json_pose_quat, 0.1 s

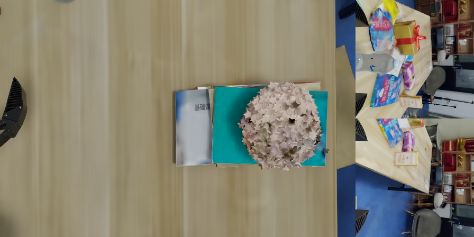R 476 -338 265, 94 25 -25, 26 -96 2, 94. L 476 336 253, 93 -24 -26, -25 -97 0, 94. Camera 413 51 1016, -2 1 -100, 0 -100 -1
{"right": {"position": [0.476, -0.338, 0.265], "rotation": [0.074, -0.783, -0.111, -0.608], "gripper": 0.094}, "left": {"position": [0.476, 0.336, 0.253], "rotation": [0.075, 0.789, -0.102, 0.602], "gripper": 0.094}}

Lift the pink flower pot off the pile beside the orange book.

{"right": {"position": [0.467, -0.331, 0.263], "rotation": [0.082, -0.783, -0.120, -0.604]}, "left": {"position": [0.472, 0.332, 0.250], "rotation": [0.068, 0.781, -0.123, 0.609]}}
